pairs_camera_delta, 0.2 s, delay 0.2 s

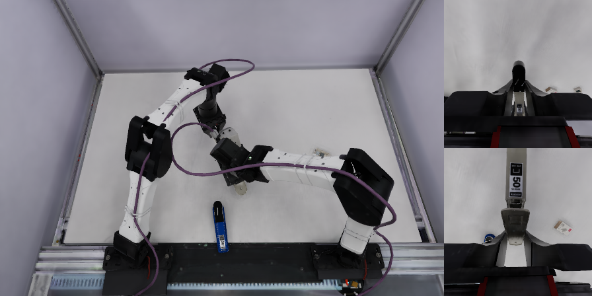R 40 81 972, -18 -3 98, 90 -40 16, 37. L -28 -55 1031, 2 36 93, 91 -40 14, 27. Camera 963, -3 -49 -87

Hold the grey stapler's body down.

R: position x=+0 y=+1 z=-2 rotation rx=-0.8 ry=+0.5 rz=+0.2 grip=-37 | L: position x=-3 y=-11 z=-1 rotation rx=+2.4 ry=-1.4 rz=+0.8 grip=-27
